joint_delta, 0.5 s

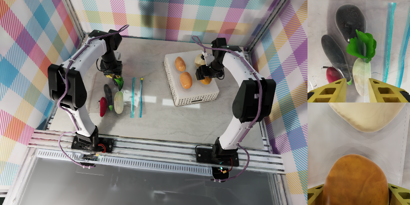R joints 9 104 86 -58 -5 -8, 387 -232 120, 23 11 -97, 30 -95 -4, 62. L joints -13 100 90 -77 0 -16, 321 238 146, 3 0 -100, 7 -100 0, 25. Camera -185 3 860, 47 3 -88, 10 -100 2

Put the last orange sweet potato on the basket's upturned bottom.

R501503490518523506459 L500500500500500500499
